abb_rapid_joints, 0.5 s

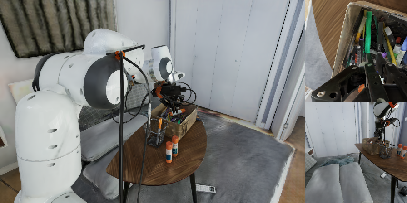R joints 3 11 5 -102 -16 121 -1, 652 32 132, 14 -21 -97, -27 93 -24, 13. Camera -55 -319 603, 72 51 -47, 57 -82 -2
MoveAbsJ [2.8,10.6,4.6,-102.3,-16.1,120.6,-0.7], vmax, fine, tool0;
g_MoveTo 13.0;

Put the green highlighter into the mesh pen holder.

MoveAbsJ [3.3,16.4,4.9,-93.8,-16.6,114.2,-0.6], vmax, fine, tool0;
g_MoveTo 13.7;
